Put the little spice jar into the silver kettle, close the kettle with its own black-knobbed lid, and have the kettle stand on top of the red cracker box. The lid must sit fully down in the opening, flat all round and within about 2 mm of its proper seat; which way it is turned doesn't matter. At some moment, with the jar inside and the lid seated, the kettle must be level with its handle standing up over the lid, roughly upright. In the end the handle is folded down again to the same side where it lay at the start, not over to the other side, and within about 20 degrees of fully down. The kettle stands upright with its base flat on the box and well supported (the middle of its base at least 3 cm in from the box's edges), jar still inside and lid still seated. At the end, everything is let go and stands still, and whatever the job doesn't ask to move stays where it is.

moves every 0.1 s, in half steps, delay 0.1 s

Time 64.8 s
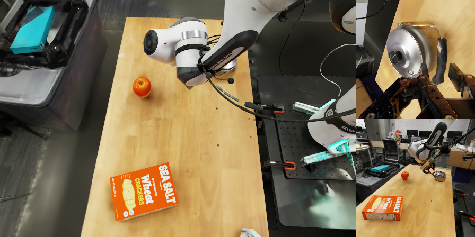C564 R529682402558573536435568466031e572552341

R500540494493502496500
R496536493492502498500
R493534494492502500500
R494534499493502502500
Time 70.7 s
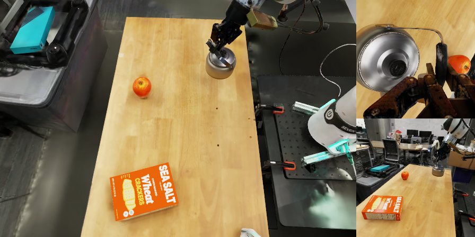C564 R528652390456585471428448455018e622526340

R457462399490472516490
R455462400490472516490
R453462400489470518490
R452462403489472518490
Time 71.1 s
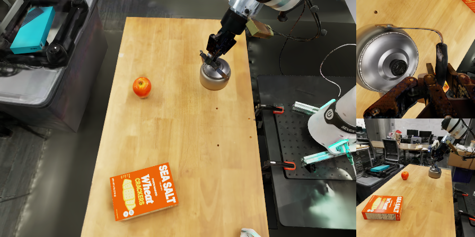C564 R523651376456581462437442449018e622526339

R450464403487470517490
R448464402486470515490
R447466408486472515490
R442468409486472515490
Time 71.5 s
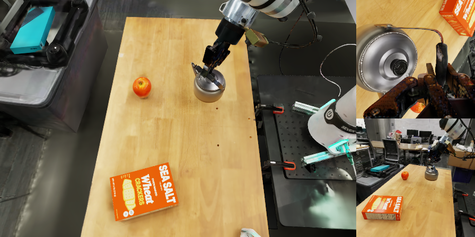C564 R518649362457577452447436444018e621526338

R439470408486470515490
R439470413484470515490
R436470412484470515490
R434470409482470514490
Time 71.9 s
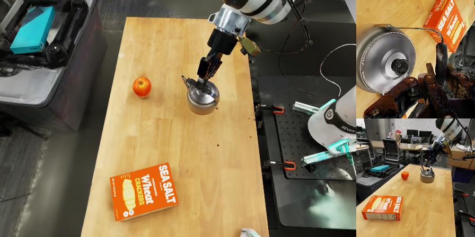C564 R513648349460572443458430442018e618526338

R435472414483472512490
R436472412483470512490
R434472409483470512490
R437470414483470512490
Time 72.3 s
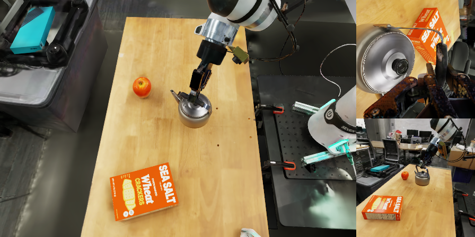C564 R506648337466566433468425442018e611528340

R434470411481470510490
R434470411481470510490
R435472416481472510490
R433472413479470509490
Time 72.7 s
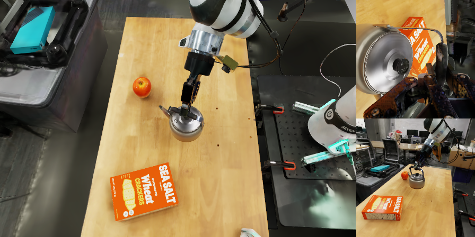C564 R500647325473560425478420444018e604530342

R434472411479470509490
R435472416480470507490
R433472413480470507490
R434472411480468505490
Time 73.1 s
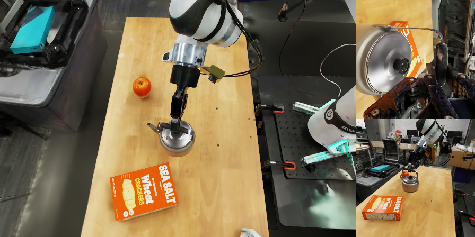C564 R493646313482554418487416448018e595535344

R437474416480470505490
R439476416483468504490
R439478416485466502490
R442478419487466503490
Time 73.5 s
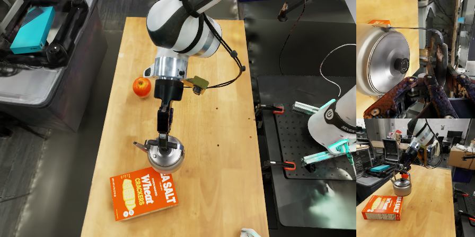C564 R485645301491546412494411454018e586541345

R442480417489466501490
R445482422492468498490
R452482430495470497490
R457482440497474495490
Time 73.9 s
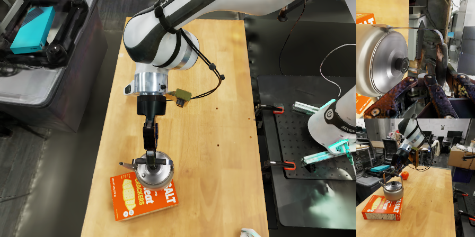C564 R478645289501541409503409459018e576548345

R470480462497480495490
R475484469499484496490
R481484477499488496490
R483486477501488494490
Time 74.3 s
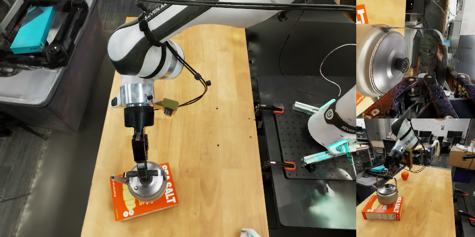C564 R474646283507540409506408461018e570554344

R487484476501488494490
R490484475501488494490
R490482475501490494490
R491484477501490494490
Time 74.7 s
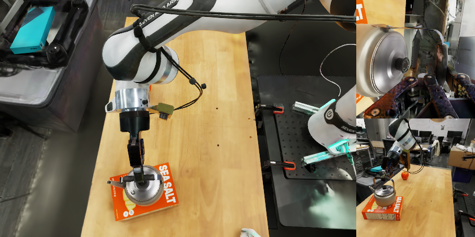C564 R472648280509539409506408461018e568557344

R491484479503490495490
R494482484503490497490
R495480488503490497490
R498478491501492496490
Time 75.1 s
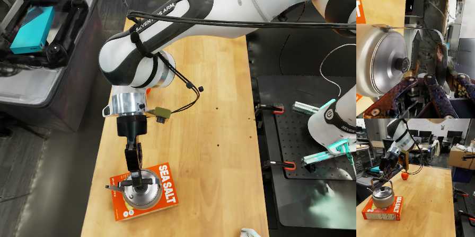C564 R471649278510539409507408461018e567559343

R500478494501492494490
R501476496501492494490
R501476494501492494490
R499478496503494497490
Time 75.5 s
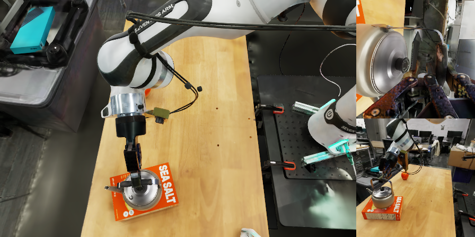C564 R470648277511539409506408461018e566559343

R499486496
R501494496
hold
R504504501
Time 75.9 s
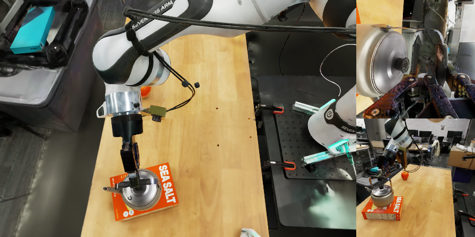C564 R470645277514540409506408460018e566560342

R501504502
R501502502
hold
hold
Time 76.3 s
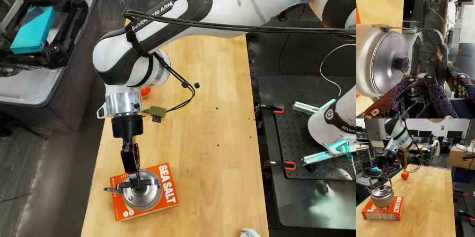C564 R470646276514540410506408460018e566560342

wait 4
R502506500
R505514495
R505524495
R505536495
R503538497
R499538496
R497532497
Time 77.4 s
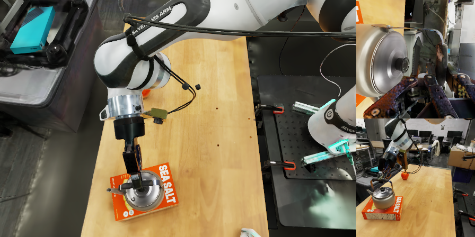C564 R471649276515540409504408461018e565561343

R495526497
R493518494506502508490
R494514490515502508490
R497514479528500511490
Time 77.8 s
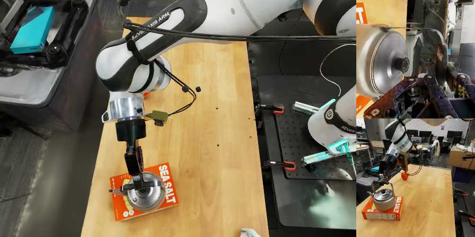C564 R471652276515540409504408460018e564562342

R501514469542500513490
R505510462553500511490
R510508461559502511490
R513510466561502511490
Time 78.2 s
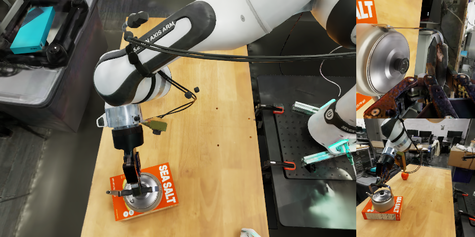C564 R470654273514555417508416446018e566559337

R515514473561504511490
R516518479559504511490
R515520483557504510490
R512522484557504510490
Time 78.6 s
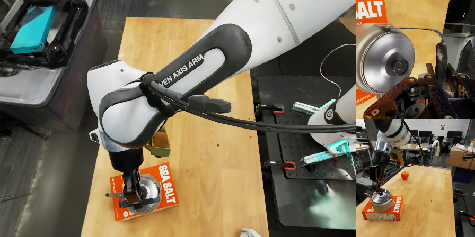C564 R471656267512577437512436424018e570553327

R510524486557504512490
R507524487557504512490
R507524487556504514490
R505526487554504514490
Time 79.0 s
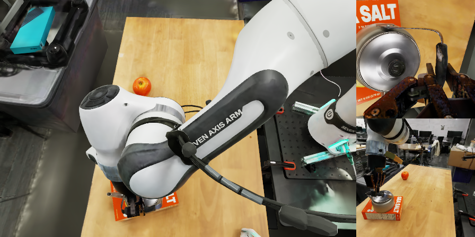C564 R472660264509592461514460409018e573552318

R503526486554502514490
R499528489554502514490
R493528488554502514490
R486534488552500513490
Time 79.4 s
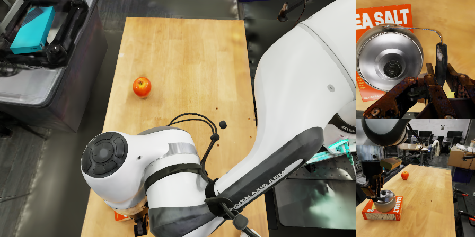C564 R475664262504599488515488402018e576552309

R486538488553500511490
R485530492539500508490
R485528494535500507490
R484524496533500506490
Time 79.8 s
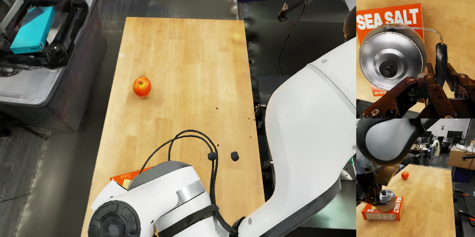C564 R475668261499599511515511402018e576556300

R484522498535500507490
R486522497535498507490
R487522493533498506490
R487524495533498506490
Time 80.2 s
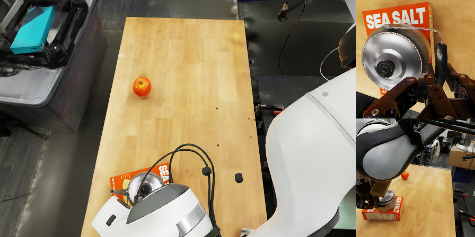C564 R475671262497596527514527405018e576561294

R487522495530498505490
R487516495521498505490
R489510493514498503490
R489506495508498502490
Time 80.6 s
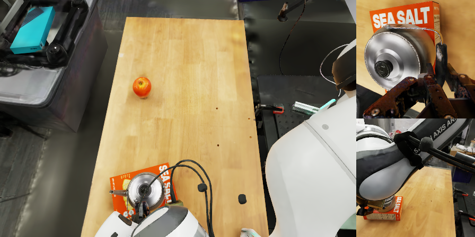C564 R474673262496592539513539409018e575567290

R491504496
R493504496
R495504497
R495502495
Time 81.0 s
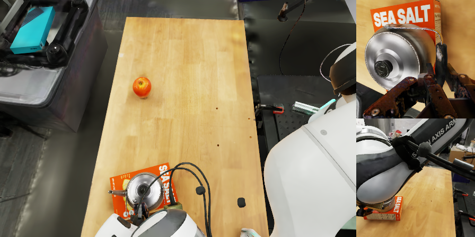C564 R474673261495592540513540409018e575568289

R497502495
R499502498
hold
hold
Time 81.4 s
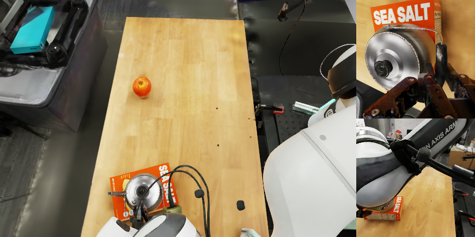C564 R473674261495591541514542410018e575569288

hold
R500500500500500500514
R500500500500500500509
R500500500500500500509
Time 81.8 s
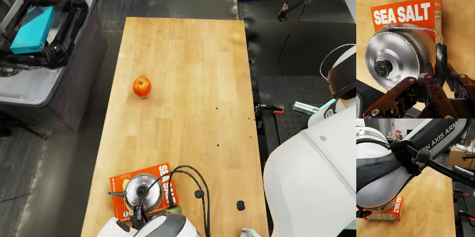C564 R473673261495591541514542410021e575569288

hold
R504504501
R504504501
R504504501
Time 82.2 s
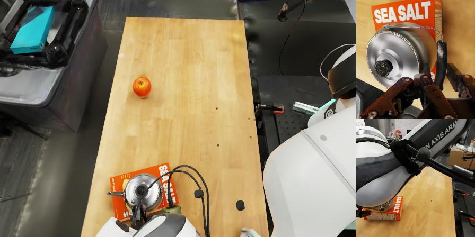C564 R473673261494591541514542410026e575569288

R504504501
R504502499
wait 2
R504482491
R504464484
R504428474
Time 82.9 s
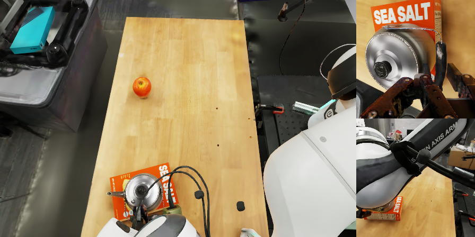C564 R473673261495591542514542410026e575569288

R506398468
R505374472
R505364479
R505400489
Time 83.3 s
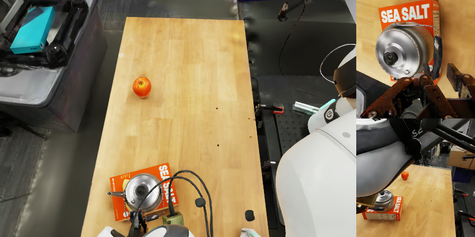C564 R473661257494590542513543410026e576567288

R503440497
R501476502
R501496502499494498500
R501502502499494498500
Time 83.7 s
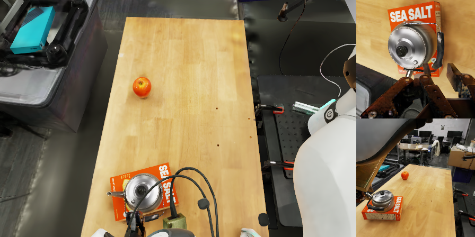C564 R474651255494591542511542410026e578564288

R500502502499494498500
R500500502499494498500
hold
hold
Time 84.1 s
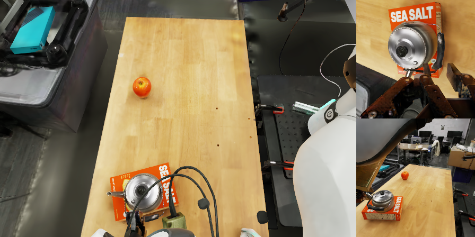C564 R474651256494591542513542410026e578564288

hold
hold
hold
hold
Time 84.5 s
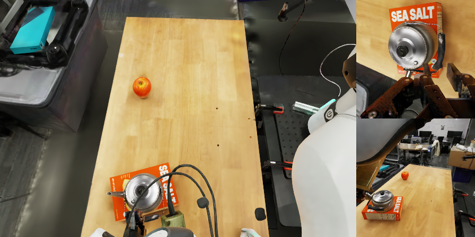C564 R474651256495591542514542410026e578564289

hold
hold
hold
hold
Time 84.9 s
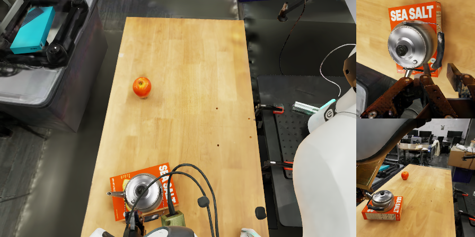C564 R474651256494591541514541410026e578564289

done
